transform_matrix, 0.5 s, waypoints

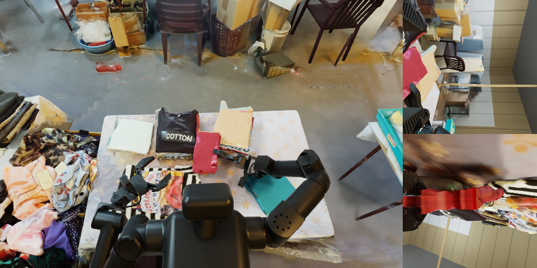R 470 -89 74, 48 87 -12, -13 21 97, 15. L 337 159 253, 68 -74 0, -74 -68 0, 108. Camera -132 26 1276, 52 -3 -86, -5 -100 1
right matrix: -0.869 -0.126 0.478 0.470 0.448 0.207 0.870 -0.089 -0.209 0.970 -0.124 0.074; gripper: 0.015
left matrix: 0.002 -0.735 0.678 0.337 -0.005 -0.678 -0.735 0.159 1.000 -0.002 -0.004 0.253; gripper: 0.108

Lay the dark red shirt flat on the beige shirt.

right matrix: -0.902 -0.085 0.423 0.459 0.408 0.149 0.901 -0.089 -0.139 0.985 -0.100 0.120; gripper: 0.000
left matrix: -0.154 -0.743 0.652 0.340 -0.105 -0.644 -0.758 0.157 0.983 -0.185 0.021 0.254; gripper: 0.103
